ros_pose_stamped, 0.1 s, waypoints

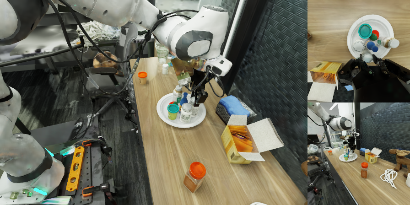R 634 71 83, 0 0 -100, 16 99 0, 39. Camera 341 -361 549, 19 69 -69, 97 -26 0
pose: {position: {x: 0.6337, y: 0.0714, z: 0.0828}, orientation: {x: 0.079, y: 0.997, z: -0.001, w: 0.001}}
gripper: {position: 0.0391}

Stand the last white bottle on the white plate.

pose: {position: {x: 0.6339, y: 0.0712, z: 0.0825}, orientation: {x: 0.083, y: 0.997, z: -0.001, w: -0.001}}
gripper: {position: 0.0576}
